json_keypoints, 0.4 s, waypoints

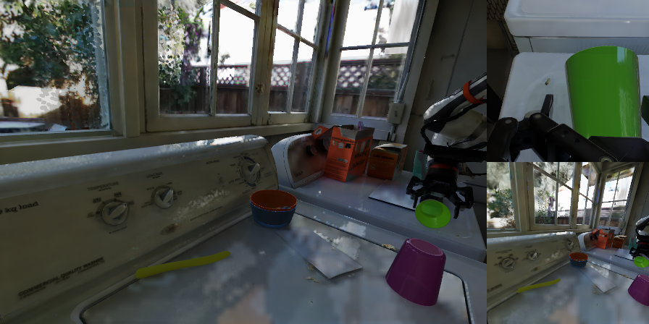R 513 -120 33, -23 74 -63, 96 27 -2, 85. Camera 346 690 306, 77 -58 -26, -58 -81 7
{"arm": {"points": [539.5, -208.9, 109.5, 462.2, -134.4, 34.7, 562.8, -105.9, 32.3]}}

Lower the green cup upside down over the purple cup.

{"arm": {"points": [545.7, -213.1, 104.0, 470.2, -135.4, 30.6, 571.1, -107.9, 30.5]}}
